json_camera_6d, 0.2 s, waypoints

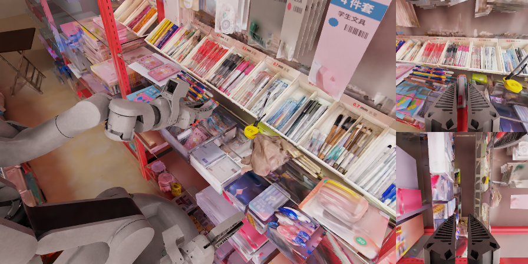R 115 250 764, 80 -43 42, -1 -71 -70, 37. L 23 -77 884, 58 -14 80, 76 45 -47, 31. Camera 840, -1 -71 -70
{"right": {"position": [0.115, 0.250, 0.764], "rotation": [-0.600, -0.559, 0.573, -0.008, -0.711, -0.703], "gripper": 0.037}, "left": {"position": [0.023, -0.077, 0.884], "rotation": [0.297, -0.882, -0.366, 0.760, 0.450, -0.469], "gripper": 0.031}}

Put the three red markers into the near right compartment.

{"right": {"position": [0.115, 0.250, 0.764], "rotation": [-0.600, -0.559, 0.573, -0.008, -0.712, -0.703], "gripper": 0.038}, "left": {"position": [0.023, -0.078, 0.882], "rotation": [0.296, -0.882, -0.368, 0.759, 0.451, -0.470], "gripper": 0.028}}
